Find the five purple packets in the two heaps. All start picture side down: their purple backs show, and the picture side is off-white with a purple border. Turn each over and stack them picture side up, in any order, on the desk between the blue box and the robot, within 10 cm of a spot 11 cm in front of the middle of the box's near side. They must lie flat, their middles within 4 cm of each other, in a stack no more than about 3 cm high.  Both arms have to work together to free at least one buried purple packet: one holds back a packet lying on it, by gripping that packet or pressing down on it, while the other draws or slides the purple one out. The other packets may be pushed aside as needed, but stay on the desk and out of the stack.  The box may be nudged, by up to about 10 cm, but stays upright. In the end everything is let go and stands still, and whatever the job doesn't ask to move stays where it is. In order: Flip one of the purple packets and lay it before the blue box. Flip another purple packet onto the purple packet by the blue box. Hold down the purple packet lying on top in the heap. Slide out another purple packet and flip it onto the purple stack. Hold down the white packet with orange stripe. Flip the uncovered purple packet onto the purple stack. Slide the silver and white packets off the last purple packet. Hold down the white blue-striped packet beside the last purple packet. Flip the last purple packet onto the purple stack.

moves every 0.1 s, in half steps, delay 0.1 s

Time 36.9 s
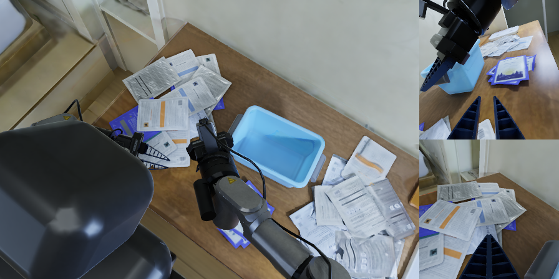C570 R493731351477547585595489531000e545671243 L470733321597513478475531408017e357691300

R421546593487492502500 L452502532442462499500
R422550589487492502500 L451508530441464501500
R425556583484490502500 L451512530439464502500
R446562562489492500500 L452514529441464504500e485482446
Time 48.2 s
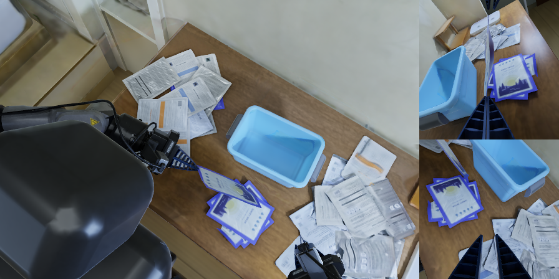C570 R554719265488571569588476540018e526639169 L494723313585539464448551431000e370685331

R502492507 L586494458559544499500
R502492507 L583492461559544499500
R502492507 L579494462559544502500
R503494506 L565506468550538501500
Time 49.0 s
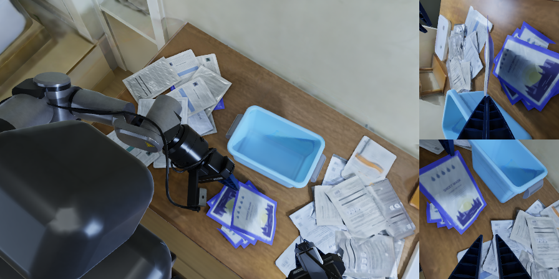C570 R554718266489571570588475540018e526639169 L518728301565566462431572506000e408684342

L442592508501502501500
L444596506
L451598505503502503500e459524474
L465582502
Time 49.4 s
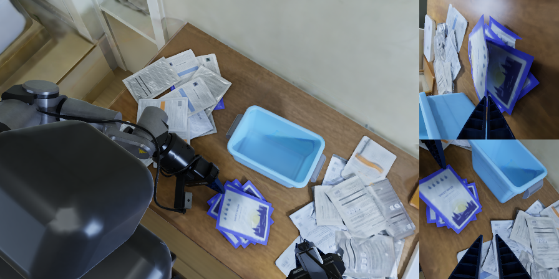C570 R554718266489571570588475540018e526639169 L508745303565566462432573509002e399688339

L476570499
L487546496
L491530497
L497512497500502500514
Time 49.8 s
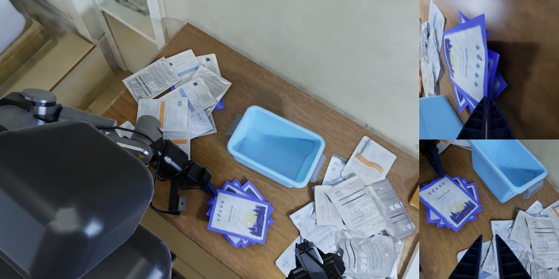C570 R554718266489571570588475540018e526639169 L504756303565567463431572509002e396690336

L497504497500502500509
L500498497500502500508
L500496500
hold
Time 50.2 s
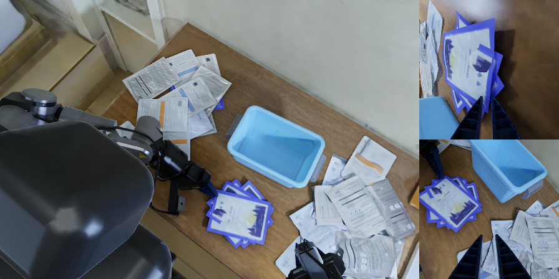C570 R554718266489571570588475540018e526639169 L504757303564566462431572509012e396690336

hold
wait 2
L492498500501500499506
L482496502501500499506
L468476505
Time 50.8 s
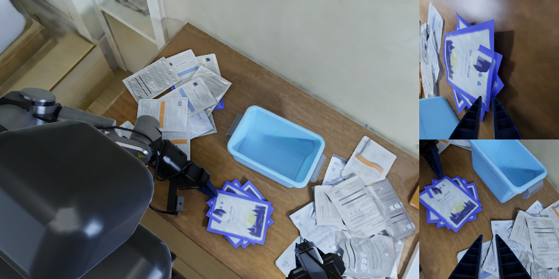C570 R554718266489571570588475540018e526639169 L503756303564567462431572510016e394690337

L460456506
L472434520487488504500
L485422530476478507500
L505428547465466510500
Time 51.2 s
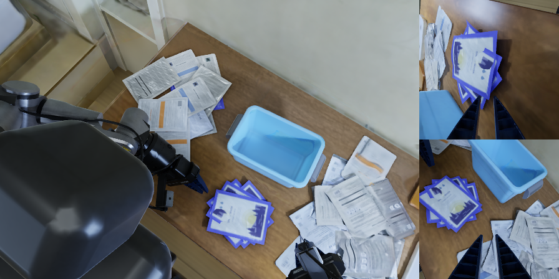C570 R554718266489571570588475540018e526639169 L496746305565566461429571501017e387686339

L515442556455458515500
L521464568455456515500
L521480573455454515500
L519498575454452516500
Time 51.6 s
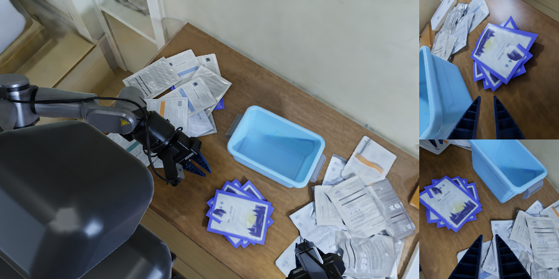C570 R554718266489571570588475540018e526639169 L499736316570560461428556459017e385683341

L521508573452452515500
L519520572454450513500
L519526572455450515500
L521532565456452513500e521526478
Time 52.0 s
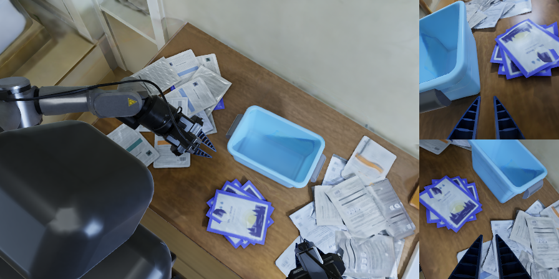C570 R554718266489571570588475540018e526639169 L503739331576556467445527421017e387685340

L522532561459452510500e522528477
L533538535470466507500
L544540518485480504500
L555532498493492502500
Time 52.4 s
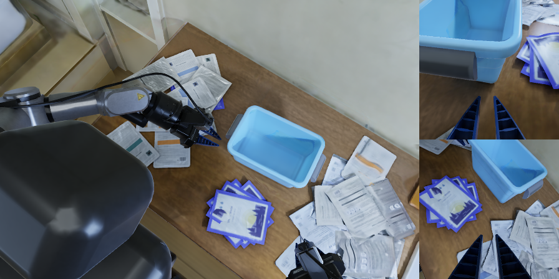C570 R554718266489571570588475540018e526639169 L508746341580554475469502405017e393690337

L555530492
L552518489
L549510489
L552504489
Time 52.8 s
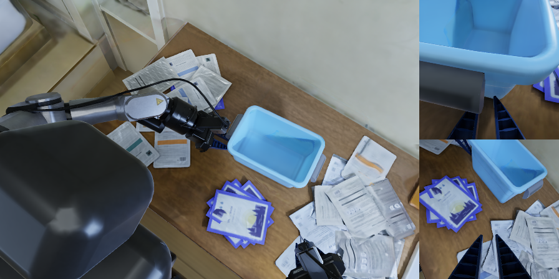C570 R554718266489571570588475540018e526639169 L518751340580554476471500404017e404692335

L555500489
L545498491
L532498492
L504500499500500500528
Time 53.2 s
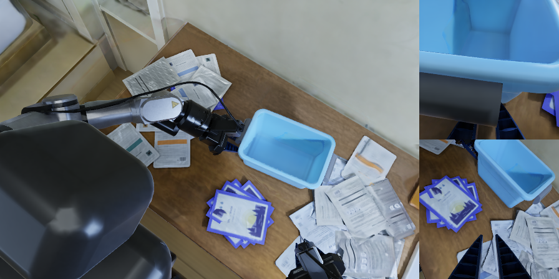C570 R554718266489571570588475540018e526639169 L528752338580554476471500404017e413691334

L482498505500500500528
L465500522501494504519
L461500535502488507505
L472498551504480513506
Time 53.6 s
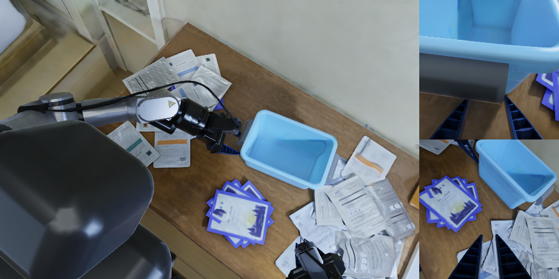C570 R554718266489571570588475540018e526639169 L524751340580556478474499403047e410691335

L485500561504476515500
L495494565507476515505e504488513
L494496567506474517500
L497492567504474515505
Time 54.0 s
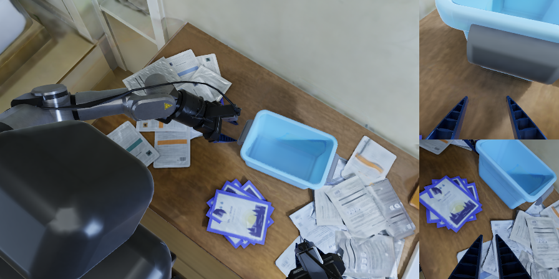C570 R554718266489571570588475540018e526639169 L520752353575566494492500400053e408688338

L498490565504474515500
L497492567506474517506
L495492565506474517500
L495494565504474515505
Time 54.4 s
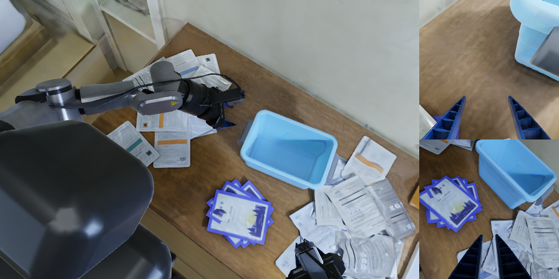C570 R554718266489571570588475540018e526639169 L518751367565575510512503401059e412685340

L497494564504474515500
L499494550503480511500
L503494534503488508500
L500498517501494504500
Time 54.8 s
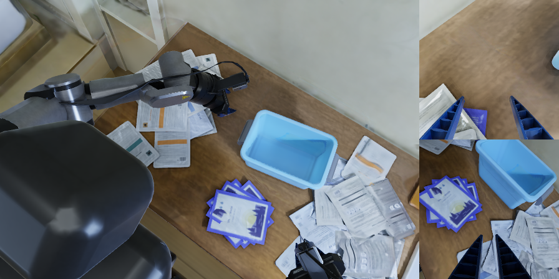C570 R554718266489571570588475540018e526639169 L517750378555581522527508404062e419682341

L501496504
hold
hold
hold
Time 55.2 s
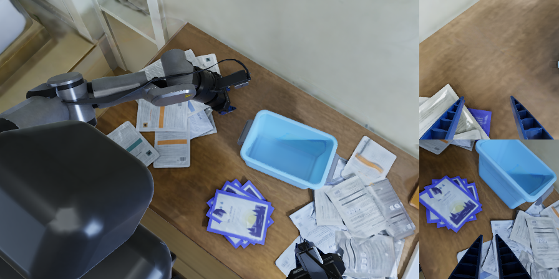C570 R554718266489571570588475540018e526639169 L517750379554581523528509404062e420681341

hold
L503508503
L507514504
L518524504501500496500
L524532504
L520538503
